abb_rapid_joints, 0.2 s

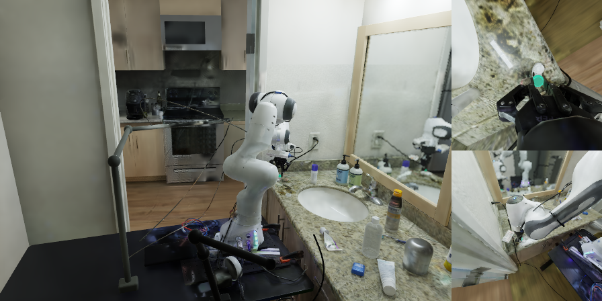R joints 37 27 16 -112 -11 136 12, 378 486 35, 0 -1 -100, -72 69 -1, 29. Camera -408 -1120 744, 25 92 -30, 97 -26 0
MoveAbsJ [36.9,26.6,16.3,-111.8,-10.8,136.5,11.6], vmax, fine, tool0;
g_MoveTo 29.1;

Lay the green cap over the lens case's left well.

MoveAbsJ [37.0,27.4,16.2,-111.6,-10.9,137.4,11.7], vmax, fine, tool0;
g_MoveTo 0.4;
